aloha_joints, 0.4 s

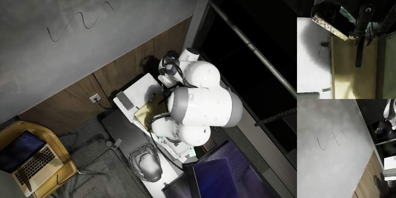R joints -26 -17 -16 -169 12 125 35, 186 -83 131, -16 50 -85, -98 -13 11, 17. Camera -71 216 1308, 25 -17 -95, -56 -83 0
[-0.453, -0.298, -0.284, -2.954, 0.212, 2.183, 0.603, 0.20]

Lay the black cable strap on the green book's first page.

[-0.321, -0.214, -0.209, -2.932, 0.345, 2.110, 0.650, 0.00]
